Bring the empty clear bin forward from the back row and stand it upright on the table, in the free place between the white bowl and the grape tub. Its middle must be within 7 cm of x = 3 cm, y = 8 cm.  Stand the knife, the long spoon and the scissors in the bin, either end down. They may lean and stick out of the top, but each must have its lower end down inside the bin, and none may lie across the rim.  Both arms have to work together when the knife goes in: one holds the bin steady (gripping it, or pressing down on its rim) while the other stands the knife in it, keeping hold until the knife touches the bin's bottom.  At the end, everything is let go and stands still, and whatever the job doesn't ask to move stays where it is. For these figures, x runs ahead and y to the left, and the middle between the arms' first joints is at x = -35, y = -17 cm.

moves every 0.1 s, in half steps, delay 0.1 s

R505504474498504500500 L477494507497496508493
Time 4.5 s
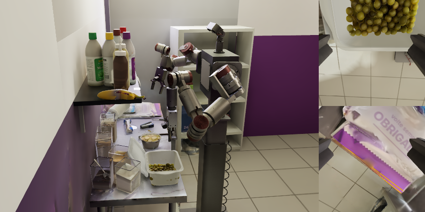C521 R491686815475597496429484568083e521642863 L517685579502600498489502599083e546637546

R508508453498510502500 L450486514496490518493
R512514413496514504493 L416478529496488532480e477470503
R518518383494518503492e413506385 L391470540493484541484e469464508
R519518369494516503489e414494371 L379470538493484543477
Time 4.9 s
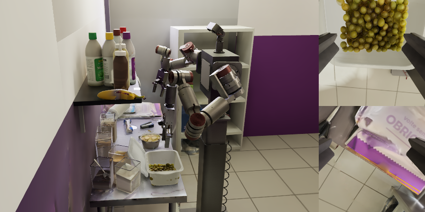C521 R495690803476597497438487577079e512646850 L506683584487599494482504598067e543635549

R517516369496514504494 L374474542493486543486
R519518369496516504492 L376482544495486542482
R522518366493518505494 L374488548495490542489
R524518366491518505491 L376496546494492538487
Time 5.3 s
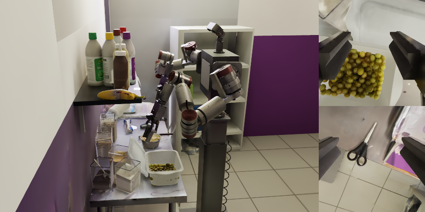C521 R500695776474597497452490587068e500647822 L480679593459590486471501596043e535634556

R526520366492518503494 L378502544494494536493
R527520368494518501492 L380508543494494532493
R528520366494520501494 L378516542495496530500
R528520366492520503491 L390518542495498528500
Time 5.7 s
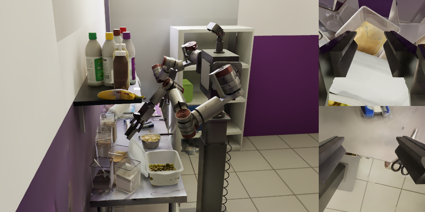C521 R505700750473596497467493594058e502649796 L455681602439576480467498594031e531637566

R529520369492520503494 L401520535493498523500
R528518380492518503492e559510406 L429514524496498516500
R525516392494516503495e564510419 L454504515499498510500
R521512420496512500500 L475498505
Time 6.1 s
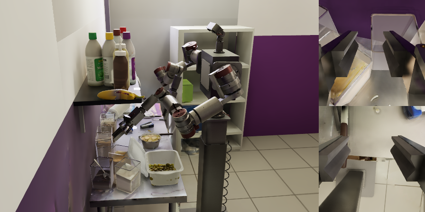C521 R510705722470595496484499599047e512650776 L437686609429566477467497594030e528640574

R514506445496508500500 L490496499
R507500475 L495494495
R503496492e513506491 L495494495
R498496500e510506497 L495494495
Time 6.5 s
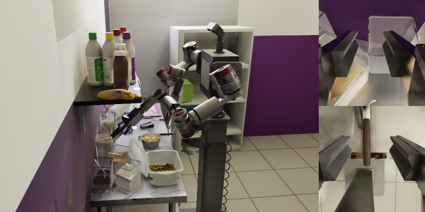C521 R512707715470595496487501599047e517650770 L436686610429566477467497594030e528640575

L495494493
L496496496
L498498498
hold
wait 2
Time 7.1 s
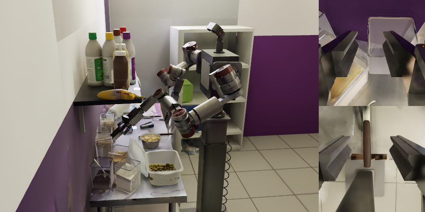C521 R512707715470595496487501599047e518652769 L436686610429566477466497594030e528640575

hold
R517524496501500492490 L485522494
R533548492504500484490 L471546487
R531582496504500486489 L462558483498502500500
R525606497501500490495e541556527 L456568481
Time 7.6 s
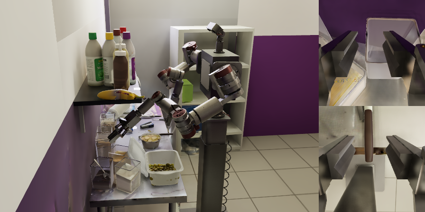C521 R516713714476597497487500599037e520654770 L431691608428565477467496594030e528641575

R516586500e540548523 L464552484
R509562505 L471536489
R502530502 L484518496
R500508502 L496504500
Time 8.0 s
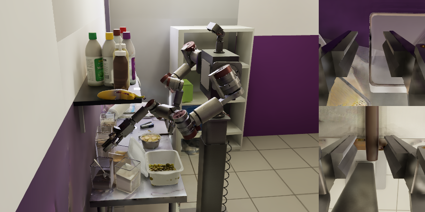C521 R518728713480598497487500599034e526661774 L424701604428565476466497594030e529643576

hold
hold
hold
R500500500500500500466 L500500502500502500470
R500500500500500500466 L500500502500500500470
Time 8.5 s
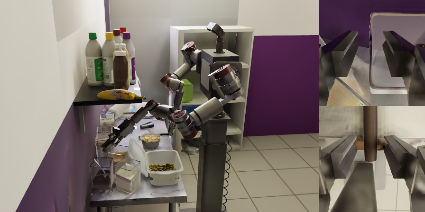C521 R518729714480598497487500599027e526662774 L424701605428565477467497594024e529643576

R500500500500500500479 L500500498500500500483
R500500500500500500484
R500500500500500500484
R500500500500500500484
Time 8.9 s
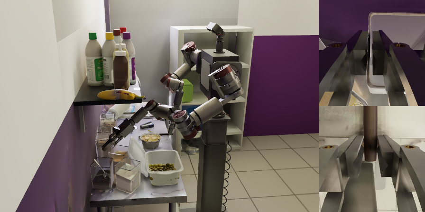C521 R518729714480598497487500599016e526662774 L424701605428565477467497594005e529642576

hold
R500486500 L502474502
R500472500 L504448500500500502497
R498450500 L508410501499500510497
R500434498 L514386502498502516497
R499420488494504499490 L518374502496504520497
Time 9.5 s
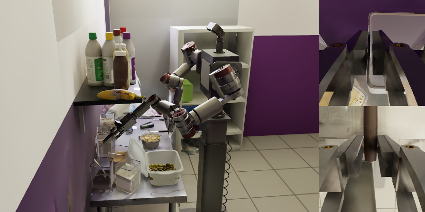C521 R518722714480598498487500599016e525659772 L426689606425563478469497595005e528640574

R498412482490508499490e499472472 L524366503493506521497
R496414469482514496490e501476474 L540388517494524513497
R497420459477520493490 L557416531498538504497
R496426449473526491490 L563460529500546498497
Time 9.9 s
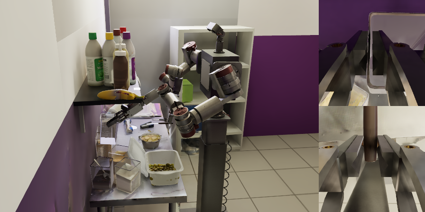C521 R518705709482598490496510599016e524654768 L433664610416553486482497598005e530635565

R495430439467530488490 L564490536503552494497
R495434437465530486490 L565506528500552496497
R495432435466532484490 L567504532502554502497
R495434435466532482490 L571514532500552500497e598478421
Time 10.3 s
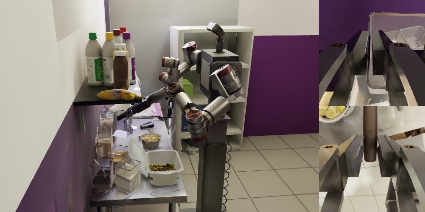C521 R517690697486595471520532593016e524651765 L446660620418554521523497597005e544631546

R495434435466530480490 L573516527496552500497e588464434
R495436435466530478490 L577518529496552496497
R495438435467528476490 L578520523493552491497
R496440431467526474490 L578516523495552489497
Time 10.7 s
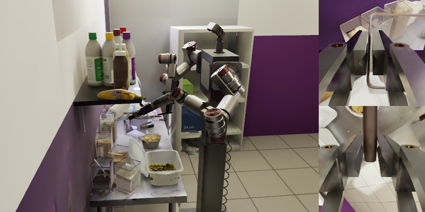C521 R515674681491585448549549572016e526650762 L465665629438558553566501576005e561622533

R496440429467528472490e502496496 L574508523497550490497
R497446425469526470490e500498498 L576510525501552490497
R495450425471522470490 L579514531505554493497
R493456421471522469490 L580540535509556493497
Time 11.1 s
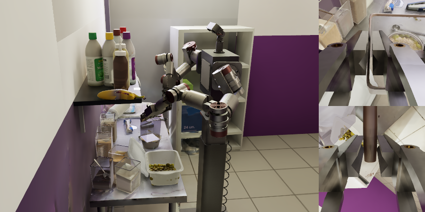C521 R514664667496574432570550550016e528650761 L479668633462562569588501548005e563616531

R497464419471520469490 L577564533509554495497
R498470417473518469490e506506501 L554598522499538492497
R496476413473516469490e498502502 L529622513493524493497
R489484418477514471490 L515610508492516497497e474554531
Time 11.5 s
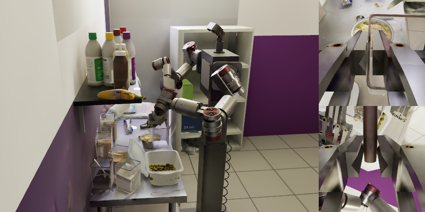C521 R513655646501556417589538527016e531650759 L491686638490562578599498514005e557626536

R493490419479512471490 L509588507495508495497e485546526
R498494429482508478490 L505560507
R497498443486506482490 L504538504
R496498463491504487490 L502518500
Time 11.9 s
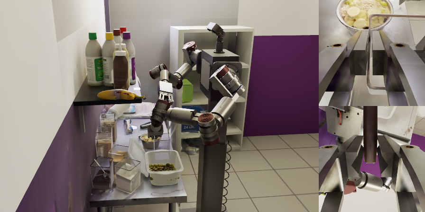C521 R511654632503545411596524515016e531650759 L493700639494565576599497510005e554632540

R499498474495504491490 L502506500
R500498486
hold
hold
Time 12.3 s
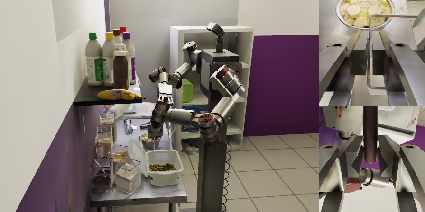C521 R510654629503543410597521513016e531649759 L493701639494564576599496511005e554633540

hold
R500524502
R500550502
R502592504
R502622504e516548534
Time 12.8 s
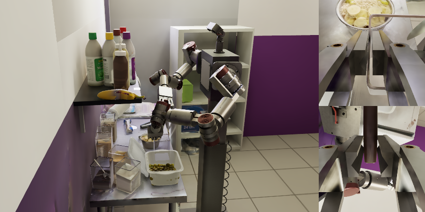C521 R511663628503542409596522514016e533653761 L493701639494564576599496511005e554633540

R501628506e512544536
R497618508500500498490
R499582506
R502554502
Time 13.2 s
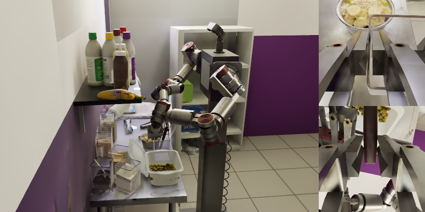C521 R511684629504542409597522514016e536660766 L493701639494564576599496511005e554633540

R502524500
R502508500
hold
hold
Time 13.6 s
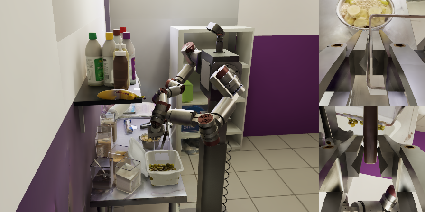C521 R510689630503542409597521514016e537661766 L493701639494564576599496511005e554633540

hold
R500502500
R500504500
R500504500
R500504500
R500504500e487502509
R502506500e485502510
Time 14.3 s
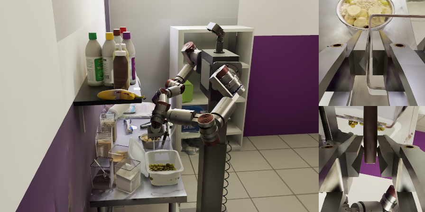C521 R511690630504542409597521514016e537661766 L493701639494564576599496511005e554633540

R498506502
R498504500
R500504500
R500504500
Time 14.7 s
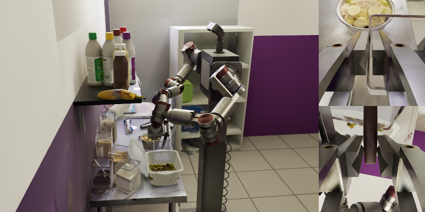C521 R511691630504542409597521514016e535661767 L493701639494564576599496511005e554633540

R500504500
R500504500e487500507
R498506500e485500508
R500500500
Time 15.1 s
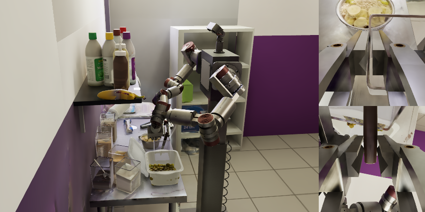C521 R511691629504542409597521513016e534661768 L493701639494564576599496511005e554633540

R500500500
R498504502
hold
hold
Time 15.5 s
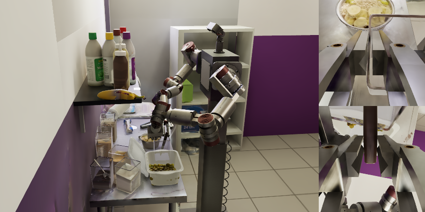C521 R511691629504542409597521513016e533661768 L493701639494564577599496511005e554633540

hold
R500500500500500500514
R500500500500500500514
R500500502500500500512
hold
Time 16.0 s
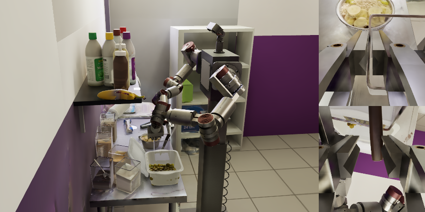C521 R511691629504542409597521513028e533661769 L493701639494564577599496511005e554633540

R498486520
R497470540
R491466579505498507500e464524566
R488462605509496511500e453520579
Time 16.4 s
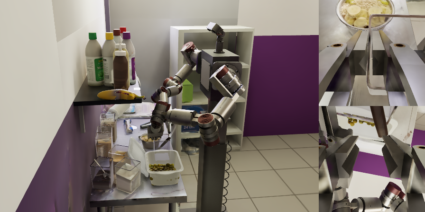C521 R511686635504542409597521514029e531663774 L493701639494564577599496511005e554633540

R480482622516488522500
R475508632525486527500
R471518631527484529500
R471522628527482529500
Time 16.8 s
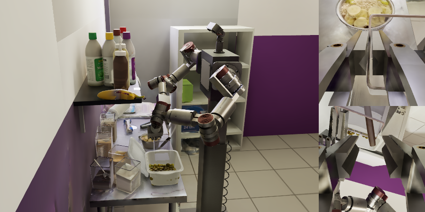C521 R509684660505554416591532526029e521665789 L493701639494564577599496511005e554633540

R471524630529480528506e464486550
R473522630529478528506e469484543
R479522628529476524505
R475522628527476523500
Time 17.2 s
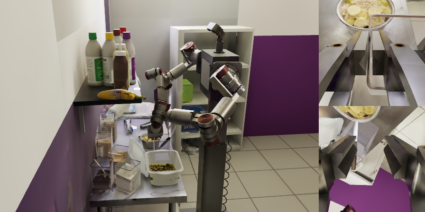C521 R505690688505572430577541548034e513662800 L493701639494564577599496511005e554633540

R473520630527474523500
R473520630530474522500e480482538
R473522630530474520500e486486533
R477526628528472515500
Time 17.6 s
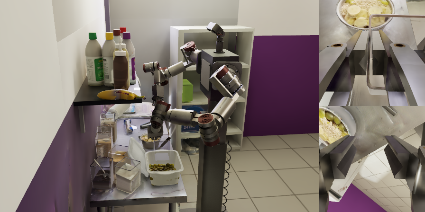C521 R499695718505587450555539574035e506656811 L493701639494564577599496511005e554633540

R477528626527472513505
R477530626527472513505
R477536628529470513500e501496540
R477538626529470511500e506500539
